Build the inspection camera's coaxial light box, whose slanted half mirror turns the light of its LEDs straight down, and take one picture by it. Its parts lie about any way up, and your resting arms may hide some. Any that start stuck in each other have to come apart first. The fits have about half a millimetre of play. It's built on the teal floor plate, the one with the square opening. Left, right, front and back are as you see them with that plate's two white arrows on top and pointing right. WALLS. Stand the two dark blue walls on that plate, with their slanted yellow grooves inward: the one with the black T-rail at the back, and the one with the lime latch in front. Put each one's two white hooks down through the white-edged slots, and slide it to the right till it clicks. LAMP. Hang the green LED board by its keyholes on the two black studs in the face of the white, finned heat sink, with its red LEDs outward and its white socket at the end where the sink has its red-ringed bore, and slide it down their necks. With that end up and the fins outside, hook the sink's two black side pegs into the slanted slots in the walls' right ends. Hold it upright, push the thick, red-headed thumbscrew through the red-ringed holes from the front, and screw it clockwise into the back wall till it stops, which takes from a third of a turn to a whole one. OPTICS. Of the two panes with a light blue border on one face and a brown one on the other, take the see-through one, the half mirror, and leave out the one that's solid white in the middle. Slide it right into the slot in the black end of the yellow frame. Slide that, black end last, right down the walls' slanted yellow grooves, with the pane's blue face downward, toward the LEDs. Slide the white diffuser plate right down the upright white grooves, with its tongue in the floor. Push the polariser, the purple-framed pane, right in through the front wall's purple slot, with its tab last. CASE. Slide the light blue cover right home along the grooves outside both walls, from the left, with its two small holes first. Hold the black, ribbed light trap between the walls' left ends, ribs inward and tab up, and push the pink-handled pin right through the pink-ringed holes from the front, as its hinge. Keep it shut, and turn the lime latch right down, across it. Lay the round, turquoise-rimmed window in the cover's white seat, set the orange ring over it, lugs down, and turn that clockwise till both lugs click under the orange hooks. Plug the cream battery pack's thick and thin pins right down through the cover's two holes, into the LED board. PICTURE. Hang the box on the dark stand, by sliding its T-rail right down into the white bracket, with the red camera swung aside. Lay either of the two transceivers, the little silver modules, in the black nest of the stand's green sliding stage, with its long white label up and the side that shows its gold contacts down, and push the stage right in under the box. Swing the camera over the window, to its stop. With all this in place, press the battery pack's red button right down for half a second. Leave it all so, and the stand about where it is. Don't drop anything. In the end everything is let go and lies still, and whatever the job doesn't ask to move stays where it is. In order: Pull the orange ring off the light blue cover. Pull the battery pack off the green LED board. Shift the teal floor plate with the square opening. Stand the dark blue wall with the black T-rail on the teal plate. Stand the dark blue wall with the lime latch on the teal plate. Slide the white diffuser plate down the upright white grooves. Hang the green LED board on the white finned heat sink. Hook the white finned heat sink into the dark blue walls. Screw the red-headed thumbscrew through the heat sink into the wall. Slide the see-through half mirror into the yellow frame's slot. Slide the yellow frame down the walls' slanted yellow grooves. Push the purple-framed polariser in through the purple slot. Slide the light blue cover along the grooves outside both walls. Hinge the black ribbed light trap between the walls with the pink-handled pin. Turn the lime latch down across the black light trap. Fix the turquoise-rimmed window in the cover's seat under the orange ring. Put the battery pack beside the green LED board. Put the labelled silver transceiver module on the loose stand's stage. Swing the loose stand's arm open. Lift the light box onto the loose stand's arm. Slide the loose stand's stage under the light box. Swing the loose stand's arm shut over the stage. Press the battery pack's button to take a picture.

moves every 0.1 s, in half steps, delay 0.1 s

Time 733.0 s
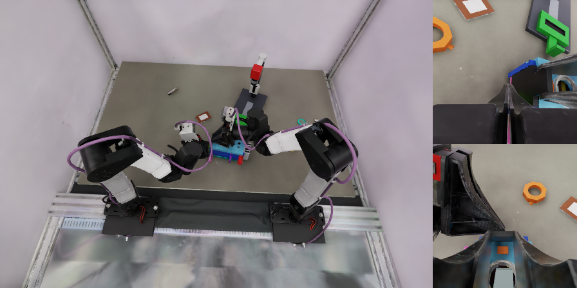C561 R498693365405525519521506598027 L493705367530533589588455487000

L506518496492508502500
L506518494492508502500
L506518494492508502500
L504518494492508502500
L504516494492508502500
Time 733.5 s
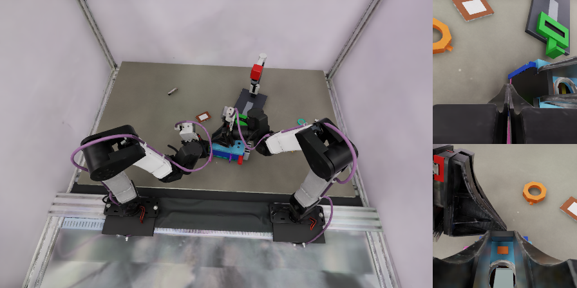C561 R498693365405525519521506598027 L493705368531533589588454487000

L504516492492506502500
L504516492494506504500
L504514490494504504500
L504514492494504504500
